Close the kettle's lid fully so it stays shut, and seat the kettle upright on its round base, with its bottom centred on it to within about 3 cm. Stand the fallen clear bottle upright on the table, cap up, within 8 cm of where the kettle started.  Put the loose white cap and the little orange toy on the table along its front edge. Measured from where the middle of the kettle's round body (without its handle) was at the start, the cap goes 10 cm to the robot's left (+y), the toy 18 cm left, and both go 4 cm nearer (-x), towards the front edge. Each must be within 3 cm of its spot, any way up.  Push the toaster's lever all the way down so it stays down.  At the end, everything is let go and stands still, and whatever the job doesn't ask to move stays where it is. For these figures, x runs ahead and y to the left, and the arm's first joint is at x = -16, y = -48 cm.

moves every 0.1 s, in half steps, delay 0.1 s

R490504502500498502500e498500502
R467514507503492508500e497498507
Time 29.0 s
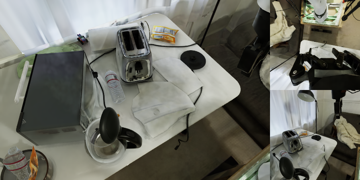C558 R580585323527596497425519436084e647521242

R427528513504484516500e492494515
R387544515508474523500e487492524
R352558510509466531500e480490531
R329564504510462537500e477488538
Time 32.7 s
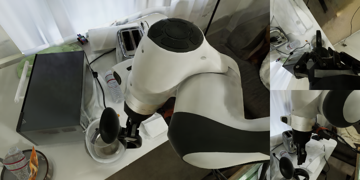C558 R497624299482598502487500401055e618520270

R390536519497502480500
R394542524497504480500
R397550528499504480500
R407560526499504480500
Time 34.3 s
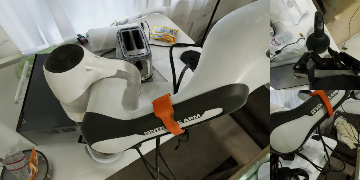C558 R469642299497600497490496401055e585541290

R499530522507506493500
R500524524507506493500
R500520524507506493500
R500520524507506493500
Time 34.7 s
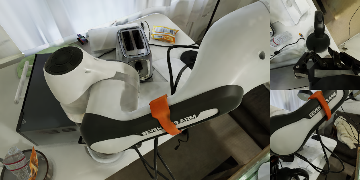C558 R469644299498600496490496401055e585542290

R500520524507506493500
R500520524507506493500
R501518520507506493500
R502516514505504495500
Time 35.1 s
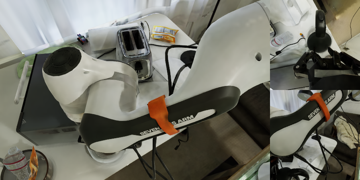C558 R468644301498600498488498401055e584542290

R505514505
R506512501
R508510499
R508510499
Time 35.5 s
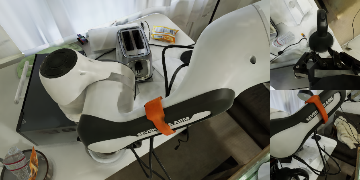C558 R468645302499600500487500401055e583543290

R508510499
R508510499
R508510499
R508510499
R508510499
R508510499
R508510499
R534476495
R562444493
R592444490
R613446487
R627458483
R630470478
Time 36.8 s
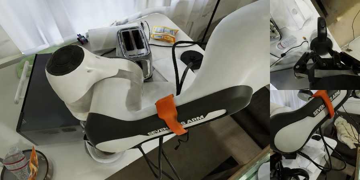C558 R476642303502600501486502401055e588538289

R618500478497498507500
R602518480497498507500
R578520484497498509500
R552524486497496509500
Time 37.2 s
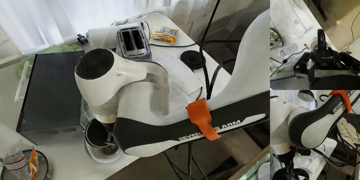C558 R489644301504600501485502401055e596531286

R535520489497496509500
R523518490497496509500
R515512494499496508500
R510510497499498508500
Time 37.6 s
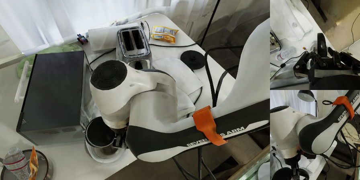C558 R494651300504600500485501401055e597530286

R506506501499498508500
R504506501500498510500
R505506503500498510500
R505506503501498508500
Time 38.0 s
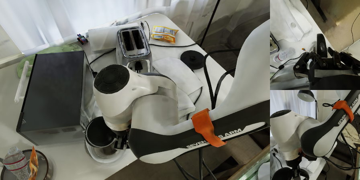C558 R495653299504600499486500401055e597531286

R505506503501498508500
R503500504501498508500
R503496504501498508500
R503490504501498508500
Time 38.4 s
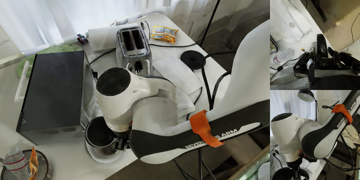C558 R495656299504600499486499401055e596532287

R501488506503498508500
R501486506503498508500
R501486506503498508500
R505488503501498508500
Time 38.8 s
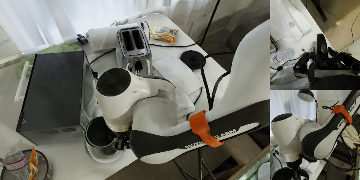C558 R494656299503600499486499401055e596532287

R509488503
R510488500
R510488497
R505492495
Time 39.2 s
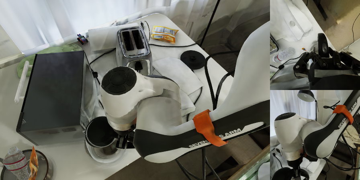C558 R495655300500600500486500401055e597531286

R501496494
R497500496
R498504498
R496504499
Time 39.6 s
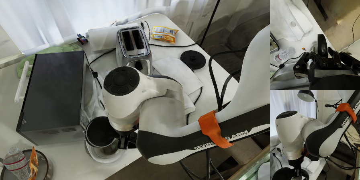C558 R496654300500600501487500401055e598530286

R496504499
R495504497
R495504497
R495504497
R495504497
R496504499
R496502499500500498460
R496502499500500498460
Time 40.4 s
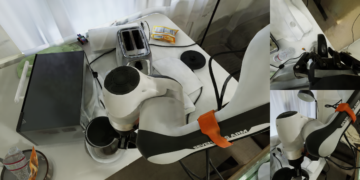C558 R496655300500600500487500401054e598530286

R496500501500500500460
R494498501500500500460
R494498501500500500460
R494498501500500500460
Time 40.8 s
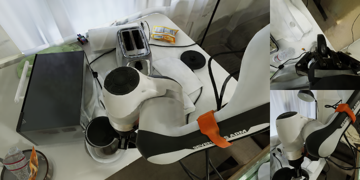C558 R496655299500600500487500401040e598530286

R496498501500500500460
R496498501
R496498501
R496498501
R496498501
R496470501
R496444501
R504408499500504500490
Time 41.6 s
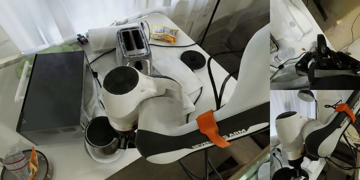C558 R495654300500600499487499401040e598530286

R514378498502506500490
R535350501504512499490
R554332506506516501490
R552364508506514501490
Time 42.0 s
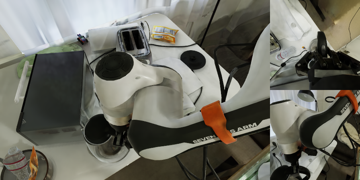C558 R494643299501600497483497401040e601528283

R577380529507516503490
R602400547506520501490
R617428563506522501490
R624448572506520501490
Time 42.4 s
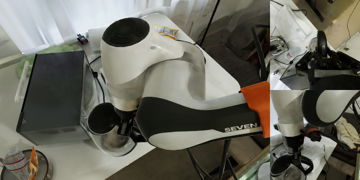C558 R500628302501600497475497403040e610523277

R622460570506518501490
R619470565506518501490
R615472561506516501490
R608474558506516501490
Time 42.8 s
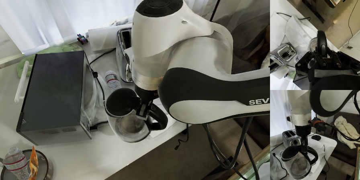C558 R514626312501600497467497406040e618520273

R606472559507516503490
R604472559507516503490
R604472561507516505490
R604474561507516505490
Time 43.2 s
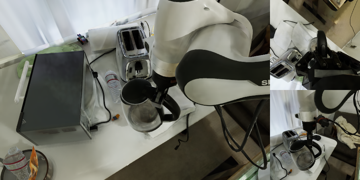C558 R526626322502600497460498408040e624518270

R604474559507516505490
R602474559507516505490
R600474558507516505490
R596476558507516505490
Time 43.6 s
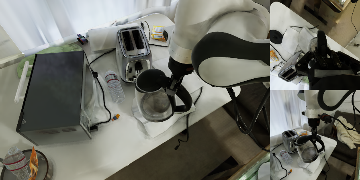C558 R538625331503600497454498411040e628518268

R594476561507516505490
R592478561507516505490
R591478565509516505490
R587480568509516505490
